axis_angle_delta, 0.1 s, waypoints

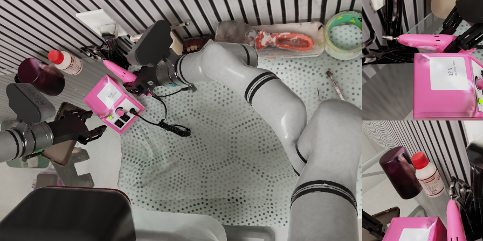R 349 142 38, 8 79 -61, 83 -39 -41, 29. L 250 235 43, 31 -29 -91, -68 -74 0, 44. Camera 140 -201 855, 13 26 -96, 3 -96 -26

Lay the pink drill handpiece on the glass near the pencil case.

right position: -0.8 1.0 0.2; rotation: -0.98 -0.11 0.16 0.8; gripper: 1.6
left position: 0.8 -1.0 0.2; rotation: 0.75 0.51 0.43 0.9; gripper: 4.5
